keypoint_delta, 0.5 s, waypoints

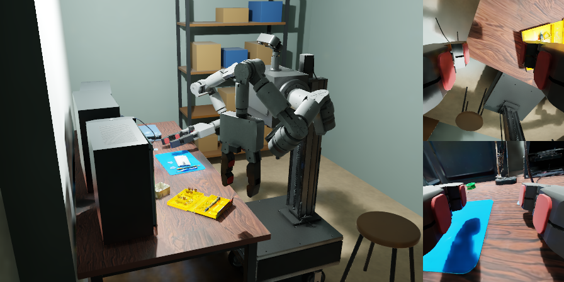R -257 794 2144, -84 17 -52, -50 16 85, 106. L 110 678 1338, 0 100 1, -68 -1 74, 106. Camera 852, 0 34 94, 100 0 0

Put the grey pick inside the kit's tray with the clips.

R495503499500499499500500499 L500500500503500497497500503
